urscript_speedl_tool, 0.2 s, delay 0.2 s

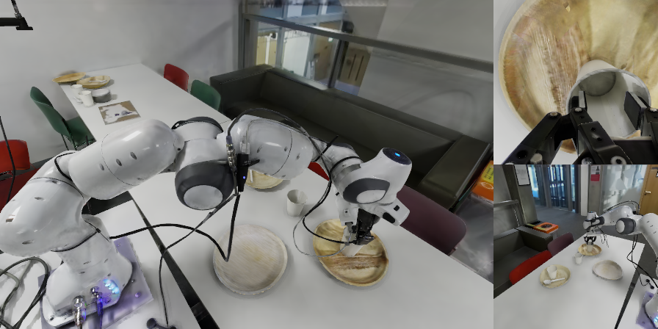R 378 682 476, 0 100 0, 10 0 99, 45. Camera 765, 2 63 78, 100 -3 0

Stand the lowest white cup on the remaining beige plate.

speedl(in_tool([0.000, 0.000, -0.002, -0.01, 0.02, 0.00]), a=5)
rq_move(168)
